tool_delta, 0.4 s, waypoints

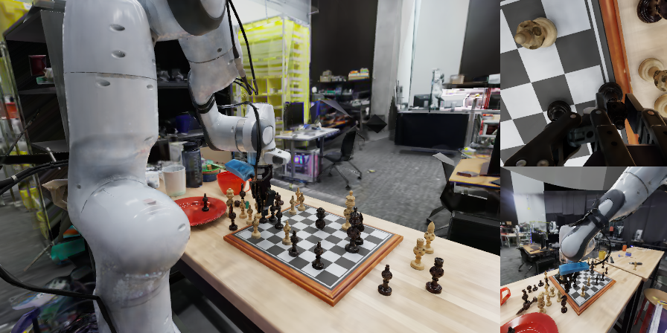R 30 371 822, 0 100 1, -45 -1 89, 21. Camera 431, -1 26 97, 100 3 0

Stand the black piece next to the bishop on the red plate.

R518517402501501500479
